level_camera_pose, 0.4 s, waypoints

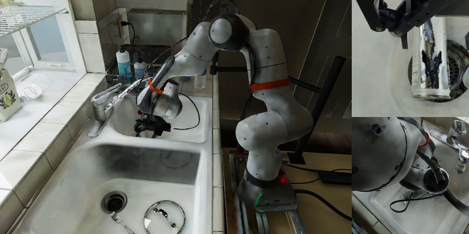R -161 794 886, -43 90 -6, 88 43 21, 79. Camera 657, 0 60 80, 100 0 0
R460698471457590494588543521079

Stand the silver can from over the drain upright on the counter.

R454707474456590497588544520079
